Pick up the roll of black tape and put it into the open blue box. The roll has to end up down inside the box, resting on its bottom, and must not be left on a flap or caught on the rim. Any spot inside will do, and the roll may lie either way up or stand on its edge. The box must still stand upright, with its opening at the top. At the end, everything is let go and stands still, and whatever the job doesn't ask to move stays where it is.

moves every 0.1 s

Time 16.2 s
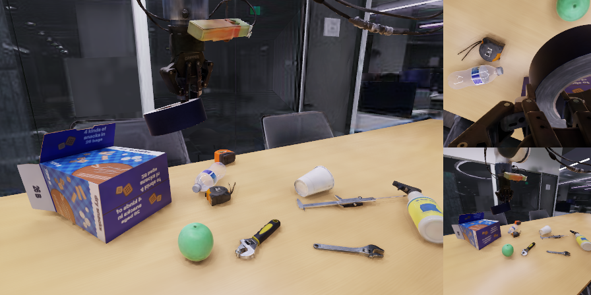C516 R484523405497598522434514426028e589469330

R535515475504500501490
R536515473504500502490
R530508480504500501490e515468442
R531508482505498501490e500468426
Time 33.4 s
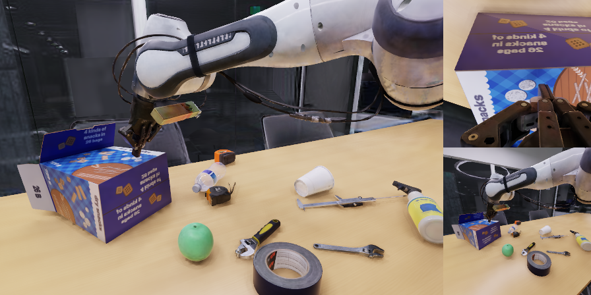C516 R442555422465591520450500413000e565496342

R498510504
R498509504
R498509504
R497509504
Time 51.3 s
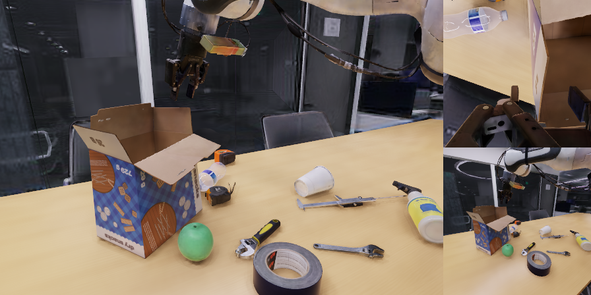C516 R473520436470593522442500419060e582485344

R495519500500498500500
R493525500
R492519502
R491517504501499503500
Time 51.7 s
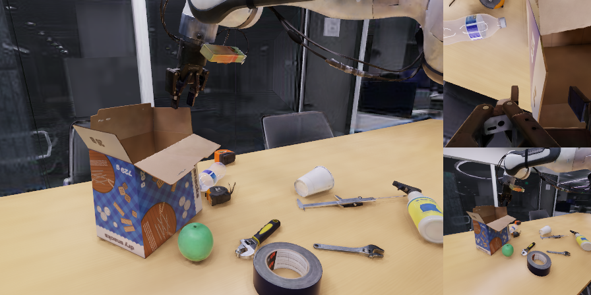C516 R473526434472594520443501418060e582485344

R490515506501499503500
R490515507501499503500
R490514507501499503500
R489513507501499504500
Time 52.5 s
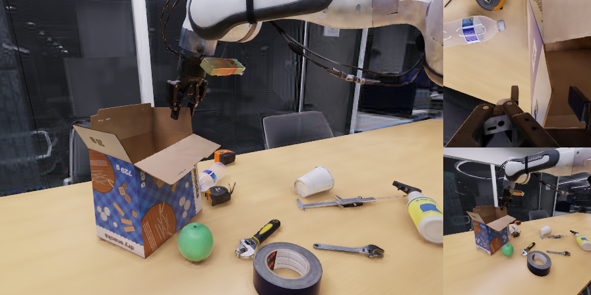C516 R473533434472594520444501417060e584486345

R490504505501500503500
R490502506501500504500
R490501506501500504500
R490501506501500504500
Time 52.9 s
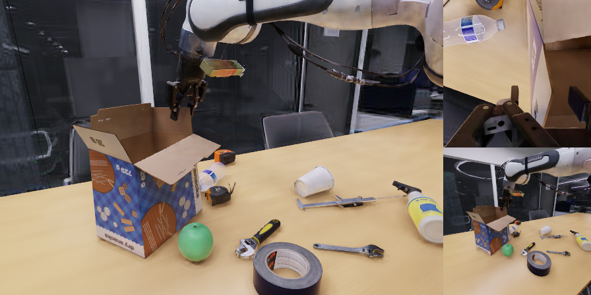C516 R472533435471594520444501417060e584487346

R492502505501500503500
R494502503
R496500502
R497499500
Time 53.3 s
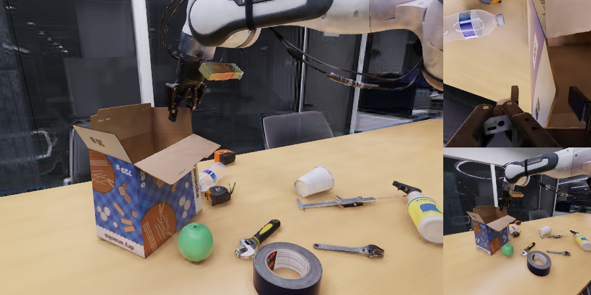C516 R471534436469593521444500417060e584487346

R498498499
R498498499
R499498500
R500498500
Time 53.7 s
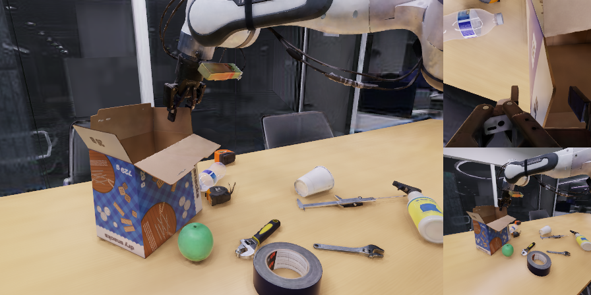C516 R470534436469593521444500417060e584487346

hold
hold
hold
hold
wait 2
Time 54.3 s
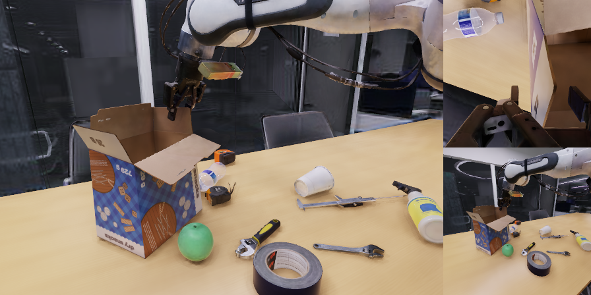C516 R470533436469593521444500417060e583487346

R500501500500500499460
R500501500500500499460
R500501499500500499460
R501501499499500500460
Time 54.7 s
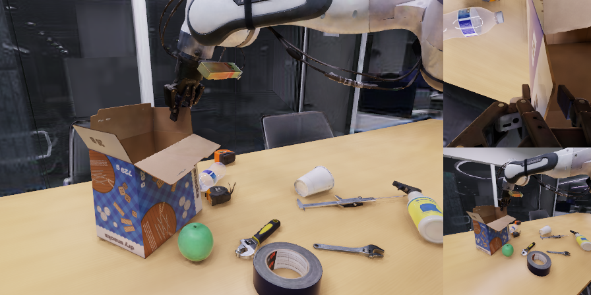C516 R470533436469593521444500417032e583488346

R501501500499500500463
R502501500499500500473
R502500500499500499483
R501500499499500499493
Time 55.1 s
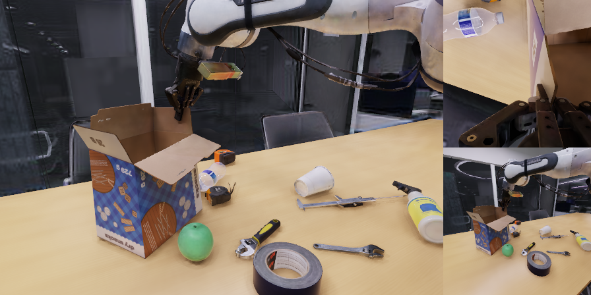C516 R470534436469593521444500417004e583488346

hold
hold
hold
hold
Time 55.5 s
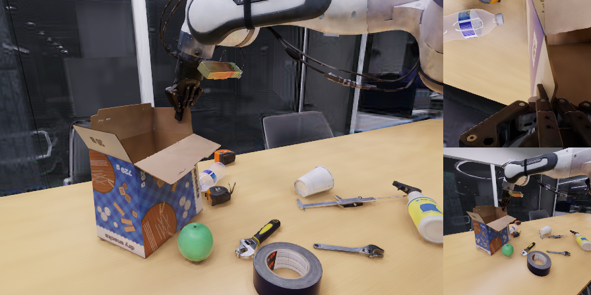C516 R470533436469593521444500417003e583488346

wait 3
R500498499
R501496499
R504495497
R508495495
R513495492
R518495488
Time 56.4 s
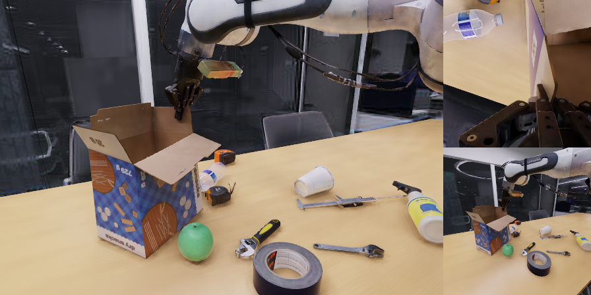C516 R471533435469593520444499417003e584487346

R523496486501501500497
R523497485
R519497486
R516499487
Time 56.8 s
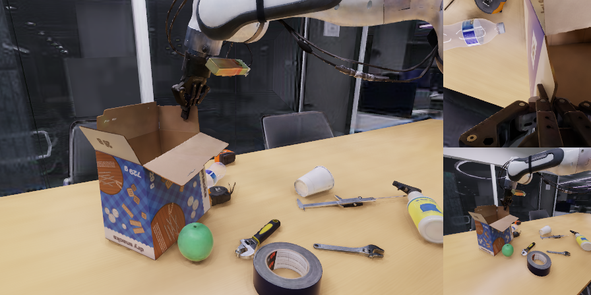C516 R476532433470593520444500417003e589484345

R514500488
R513500488
R512500489
R511502490
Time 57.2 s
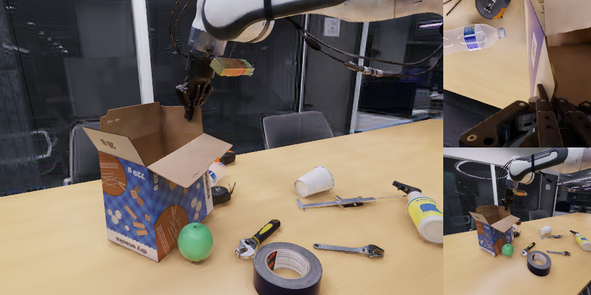C516 R478532432470593520444500417003e592481344

R510503490
R508503492
R506501492
R505500493
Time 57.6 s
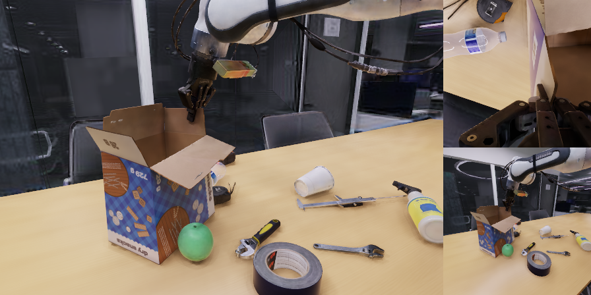C516 R480534431471594520444500417003e594480343

R503498493
R503498494501502502497
R503498494501502502497
R503499495
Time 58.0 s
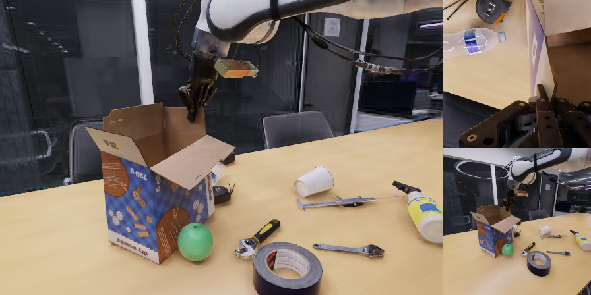C516 R480533430470593521443500418003e595479343

R502500496
R501501497
R499501498
R498502498
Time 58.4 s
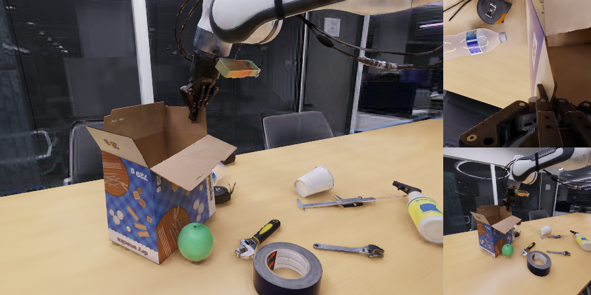C516 R481533430470593522442501418003e596477341

R498502499
R498502500
hold
hold
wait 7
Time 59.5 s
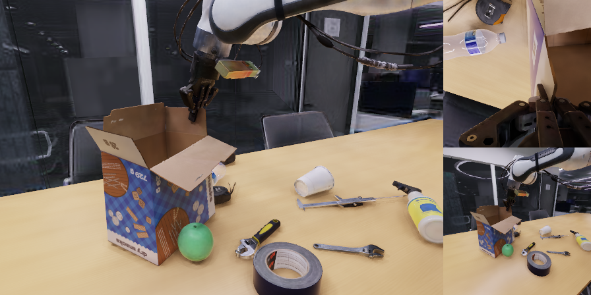C516 R481533429470593522442500418003e596477341

hold
hold
R499499501
hold
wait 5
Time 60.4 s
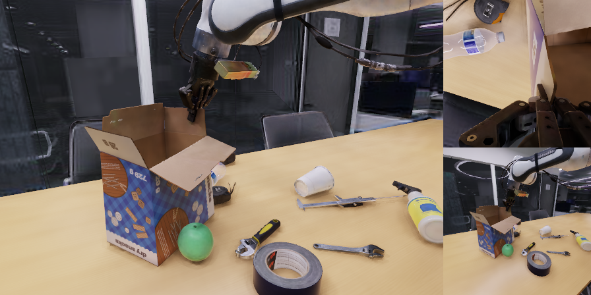C516 R480533429469593521442500418003e596478342

R501499500500500500540
R501499500500500500540
R501499500500500500540
R501500500500500499540
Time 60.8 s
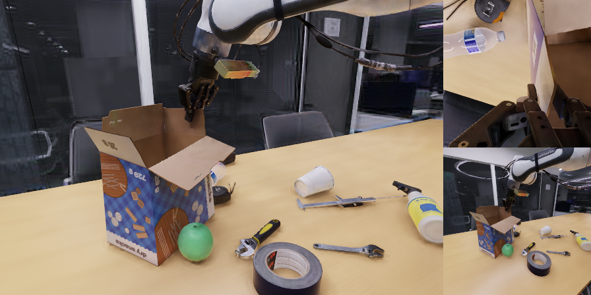C516 R480533430469593522442500418029e596478342

R501501499500499499535
R501501499500499499526
R502501499500500499517
R502501500500500499507
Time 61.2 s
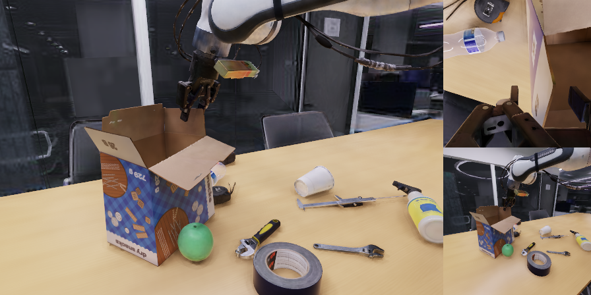C516 R480533429469593521442500418061e596478342

hold
hold
hold
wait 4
R505487497
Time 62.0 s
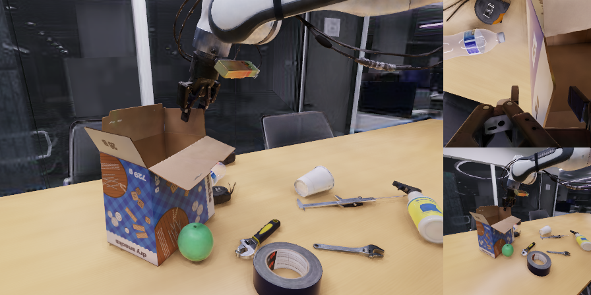C516 R480533429470593521442500418060e596477341

R510475494
R524461483
R537452472
R546460465500501500500
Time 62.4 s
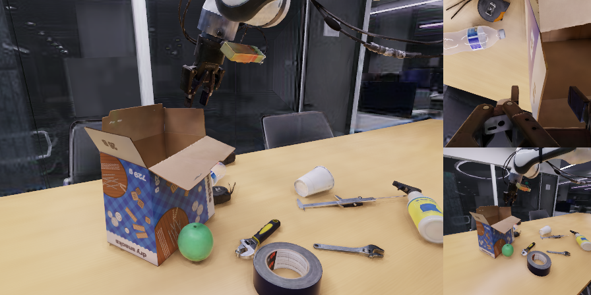C516 R485521427467592521443498418060e599474338

R550474461500502498500
R550490459500503496500e524454433
R537502468501503496500e513464444
R535508471502504497500
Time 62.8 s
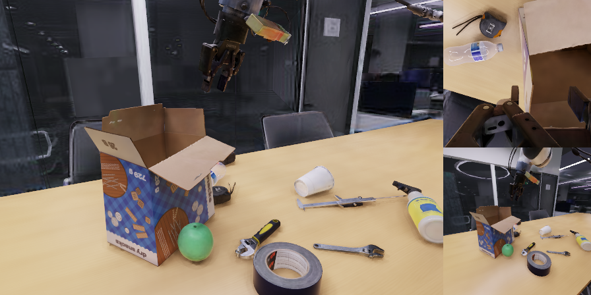C516 R496514417468593519442497418060e608464325

R534509472503504498500
R528511479503504498500
R532513480503504498500
R522514487503504498500
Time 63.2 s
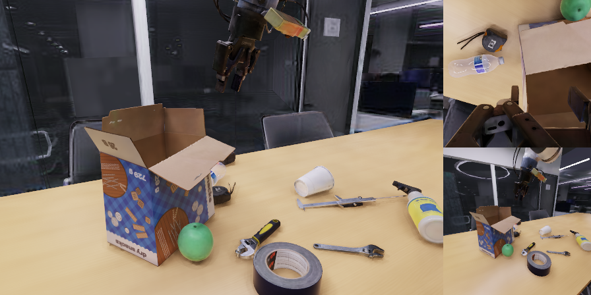C516 R505514409471593520441499419060e613458314

R523514482503504500500
R525513478503504501500
R529513473503505502500
R520507478502504504500
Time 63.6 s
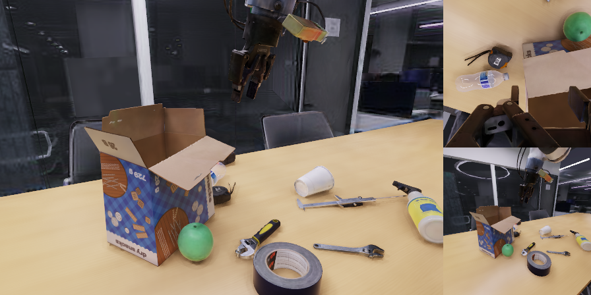C516 R514518402475595521440502420060e621457309

R519508475502503506500
R520510472502504506500
R523513468502504506500
R516509474502504506500
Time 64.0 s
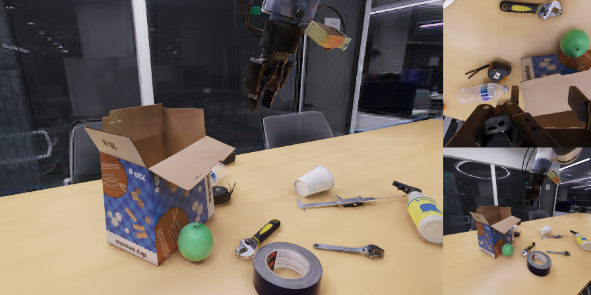C516 R521523395476595521439502421060e632459307

R515512474502504506500
R516515473503504506500
R518520470503504505500
R513514476503504505500
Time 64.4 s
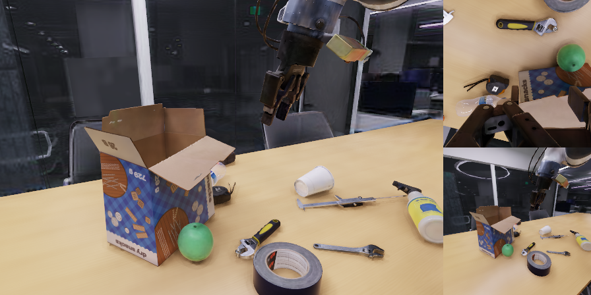C516 R528529387476595521437501422060e642462304

R512517476503504505500
R512520476503504505500
R513526474504504505500
R509520479504504505500
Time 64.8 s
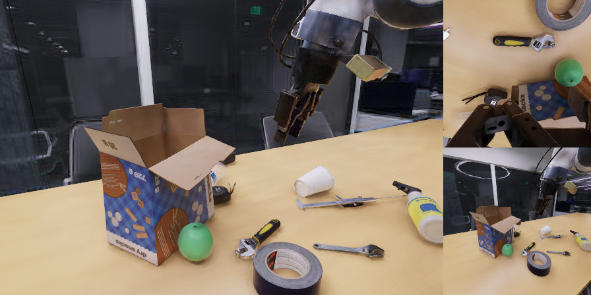C516 R533537380476595521436501423060e649465301

R508523480504504505500
R507526481503504505500
R507532481503505505500
R504524485503504505500
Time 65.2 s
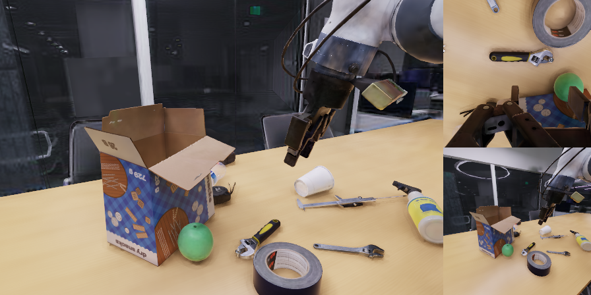C516 R537546375476595521435501424060e653467297

R502527487504504505500
R501530489504505505500
R502538489503505504500
R500530492503504504500
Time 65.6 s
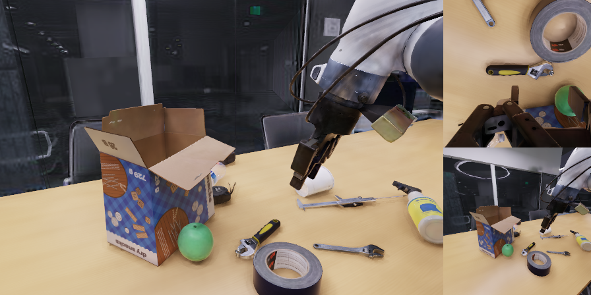C516 R539556371476594522434501425060e654468296

R498533495502504504500
R497535498503505504500
R496540499503505503500
R496534499503505502500e474485504
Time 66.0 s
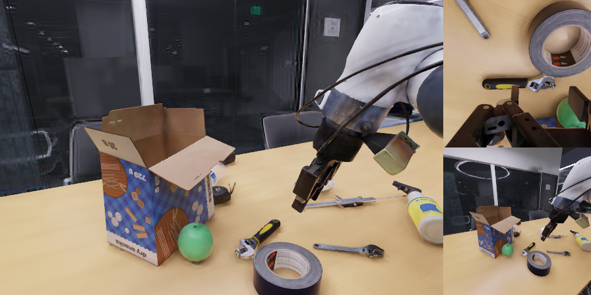C516 R540567369475594523432500426060e651466296

R495531500502504502500e472485506
R493526501502503503500
R491523501502503504500
R491520500502503503500
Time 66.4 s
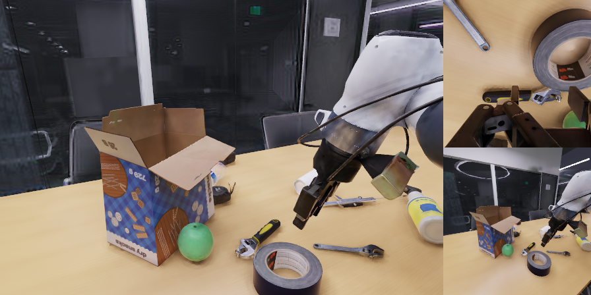C516 R541575369476594524431501427060e645463298

R491517500502503503500
R490514499502502503500
R490511499502502503500
R490510499502502503500
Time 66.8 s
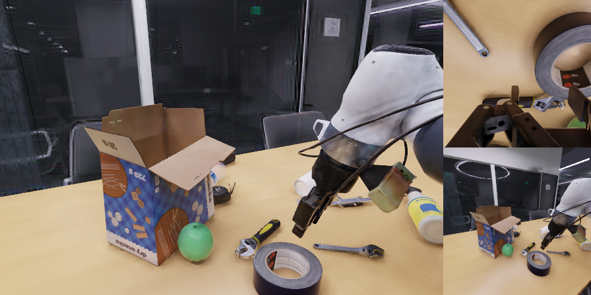C516 R541580369477594524431502428060e640460299

R490510498501502504500
R491510498501502504500e482494506
R491507498501502504500
R491504498501502504500
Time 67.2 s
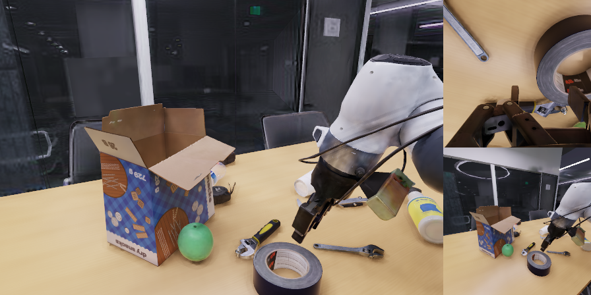C516 R541583369477594524431502428060e637459301

R490500498501502504500
R490499498501501504500
R490498498502501504500
R490498498502501504500
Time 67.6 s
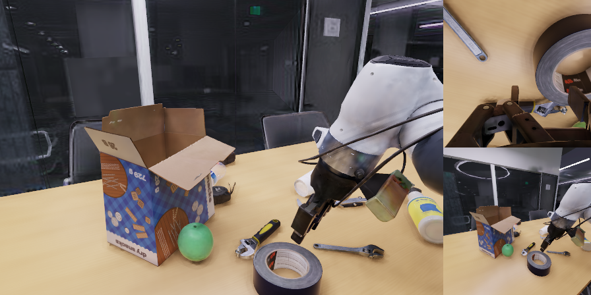C516 R540583369476594525430501428060e636459301

R492499498501501504500
R494500498
R497500499
hold
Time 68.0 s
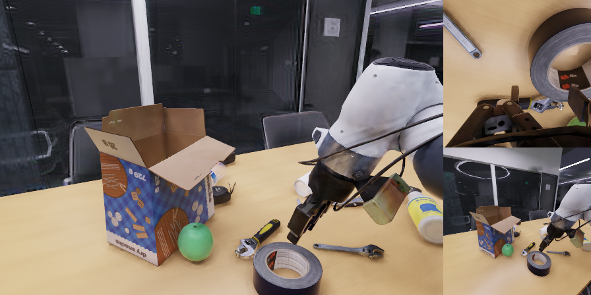C516 R538583369474593526430500429060e635459301

hold
hold
hold
R501509499
R501517499
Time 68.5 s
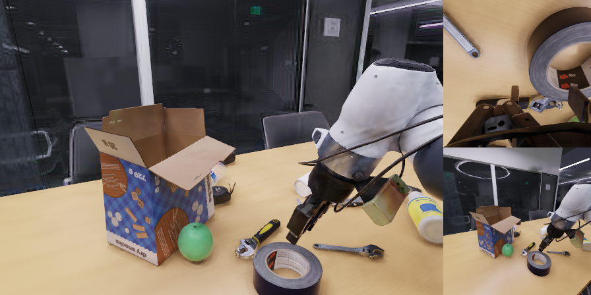C516 R538583369473593526430499429060e633458301

R502524499
R502521500
R501519502
R499517503
